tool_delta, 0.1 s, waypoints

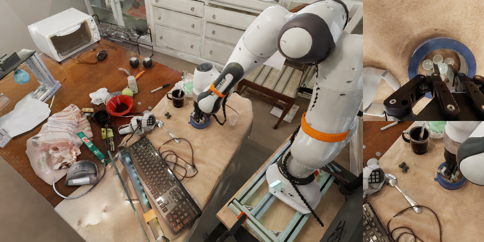R 96 863 668, 1 100 -1, -70 0 -72, 18. Camera 888, 0 80 61, 100 0 0

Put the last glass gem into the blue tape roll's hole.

R502497495500499498482
